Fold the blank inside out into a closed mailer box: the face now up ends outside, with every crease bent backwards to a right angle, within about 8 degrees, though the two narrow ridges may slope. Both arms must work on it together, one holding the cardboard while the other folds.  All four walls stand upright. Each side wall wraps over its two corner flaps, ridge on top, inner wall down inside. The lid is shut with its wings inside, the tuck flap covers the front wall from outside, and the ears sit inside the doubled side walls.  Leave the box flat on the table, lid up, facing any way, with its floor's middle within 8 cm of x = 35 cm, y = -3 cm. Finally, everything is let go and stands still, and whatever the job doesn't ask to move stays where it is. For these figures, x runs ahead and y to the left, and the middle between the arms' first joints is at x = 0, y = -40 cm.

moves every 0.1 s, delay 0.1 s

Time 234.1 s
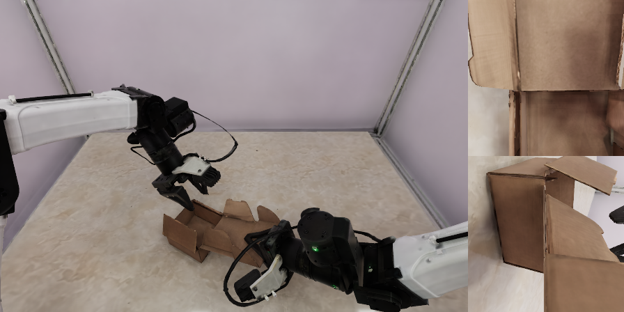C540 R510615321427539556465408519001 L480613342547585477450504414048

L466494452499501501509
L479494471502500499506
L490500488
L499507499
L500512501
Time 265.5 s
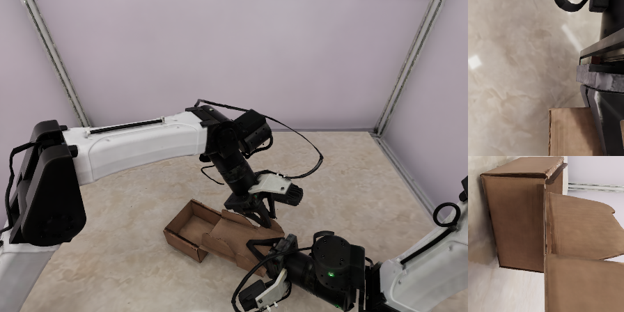C540 R511619320422522559480403511001 L521613330553580472450503413018

L500502501
L500502501
L496485503500500500507
L492468506500500500507
L483469489
L475479471499501501500
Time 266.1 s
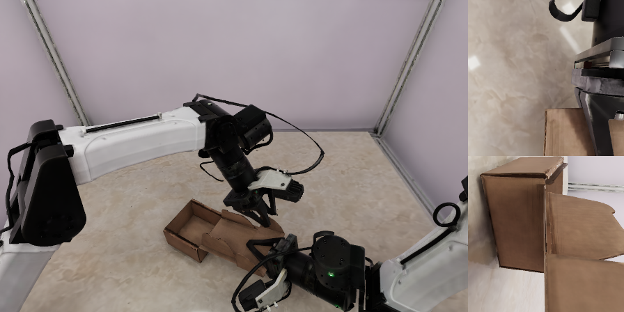C540 R511619320422522559480403511001 L521608330554579472450503414025

L464497454497501504500
L467492451
L479490455502500497500
L486494460503500495500
L499509476503499496500
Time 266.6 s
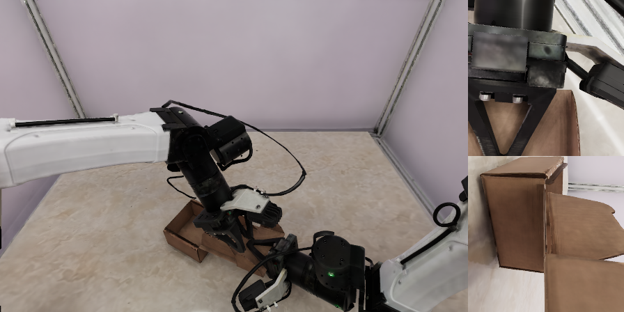C540 R511619320422522559480403511001 L506607312549581466448495415025

L507525488503498497500
L511522498505497496487
L509514502507497495487
L507505505509496494479
L506497506511496494487
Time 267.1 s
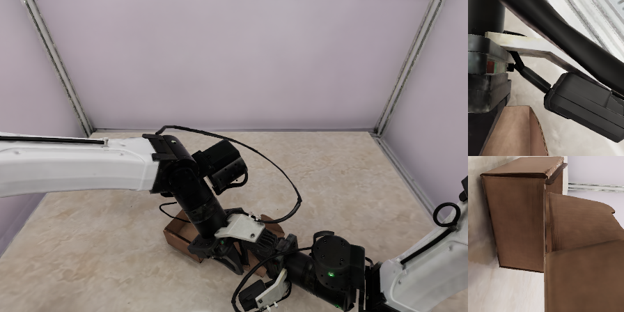C540 R511620319422523559480403511001 L506614305551579466448497415009

L504494505510497495494
R501499503 L501495501506498498500
R502501503 L502497501505499499510
R502501502 L502497501504499499510
R502501502 L502497501504499499508
